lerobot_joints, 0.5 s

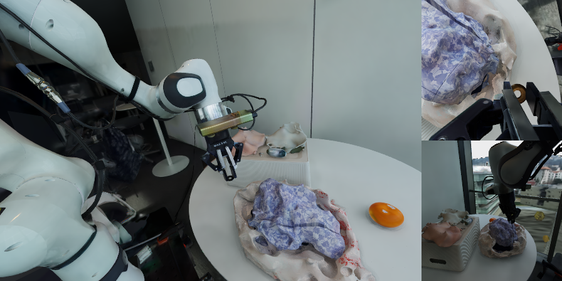R joints -12 -19 19 -150 -14 129 -64, 398 -7 254, -2 -29 -96, -98 19 -4, 24. Camera 193 -401 567, 36 85 -39, 87 -46 -20
{"j1.pos": -11.8, "j2.pos": -19.3, "j3.pos": 19.1, "j4.pos": -150.1, "j5.pos": -13.6, "j6.pos": 128.6, "j7.pos": -64.1, "grip.pos": 27}

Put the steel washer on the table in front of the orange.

{"j1.pos": -18.7, "j2.pos": -1.8, "j3.pos": 11.1, "j4.pos": -131.2, "j5.pos": -18.8, "j6.pos": 129.6, "j7.pos": -84.6, "grip.pos": 0}
